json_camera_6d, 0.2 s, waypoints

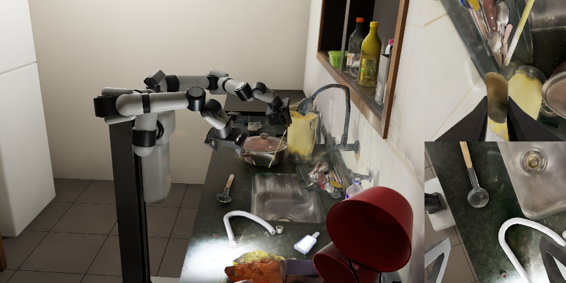R 56 35 1479, 18 71 67, 90 16 -41, 90. L 319 -82 1758, 58 70 41, -78 32 54, 18. Base. Camera 785, 0 -94 -34
{"right": {"position": [0.056, 0.035, 1.479], "rotation": [0.399, -0.682, 0.613, 0.898, 0.156, -0.411], "gripper": 0.090}, "left": {"position": [0.319, -0.082, 1.758], "rotation": [-0.247, 0.631, -0.735, -0.777, 0.325, 0.540], "gripper": 0.018}, "base": [0.000, 0.000, 0.000]}

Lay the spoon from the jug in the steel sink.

{"right": {"position": [0.056, 0.035, 1.479], "rotation": [0.399, -0.682, 0.613, 0.898, 0.156, -0.411], "gripper": 0.089}, "left": {"position": [0.318, -0.050, 1.753], "rotation": [-0.265, 0.551, -0.791, -0.816, 0.308, 0.488], "gripper": 0.000}, "base": [0.000, 0.000, -0.001]}
